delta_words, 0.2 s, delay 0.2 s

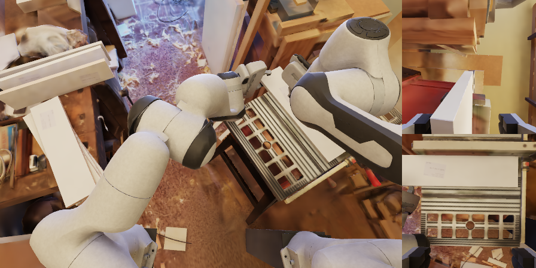R 288 586 318, 1 100 -1, 52 -1 -86, 77. L 272 832 585, 94 13 30, 11 -99 8, 60. Camera 852, 0 93 37, 100 0 0

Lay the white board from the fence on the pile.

R tipaway 0 open 1 L left 2 up 3 near 5 cw 3 tipleft 1 close 1
